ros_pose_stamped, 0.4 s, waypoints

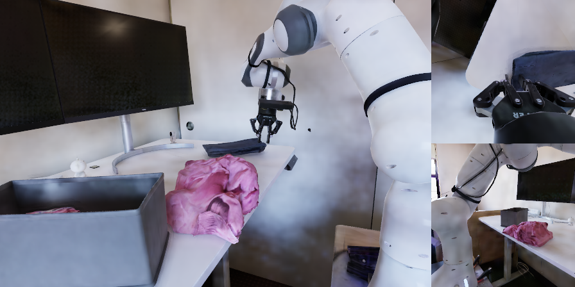R 430 -544 43, 11 6 -99, 87 48 13, 35. Camera 133 512 291, 44 -87 -23, -90 -44 -4
pose: {position: {x: 0.4304, y: -0.5440, z: 0.0433}, orientation: {x: 0.505, y: 0.861, z: 0.053, w: 0.034}}
gripper: {position: 0.0348}

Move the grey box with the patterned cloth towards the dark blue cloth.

pose: {position: {x: 0.4532, y: -0.3948, z: 0.1405}, orientation: {x: 0.354, y: 0.934, z: 0.051, w: 0.028}}
gripper: {position: 0.0354}
